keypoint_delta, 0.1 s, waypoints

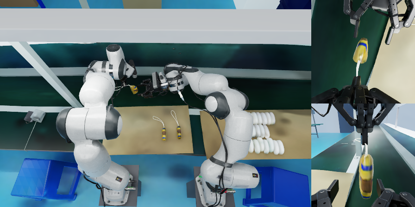R -144 1099 664, -96 26 -8, -8 1 100, 71. L -229 1036 670, 0 100 0, 29 0 -96, 2. Camera 1248, -2 89 45, 100 2 0

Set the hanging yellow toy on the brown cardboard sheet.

R478514509494491503500491513 L501500499497500504500500496
